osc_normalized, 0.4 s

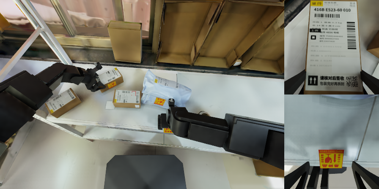R 393 -112 28, 2 -1 -100, -5 -100 1, 76. L 640 255 55, 30 -49 -82, -85 -53 0, 71. Base. Camera 218 24 651, 50 0 -87, -1 -100 0

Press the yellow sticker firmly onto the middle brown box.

[-0.003, 0.003, 0.001, 0.013, 0.008, -0.013, -0.52, -0.020, 0.096, -0.071, 0.041, 0.038, 0.043, -0.10, 0.000, 0.000, 0.000]
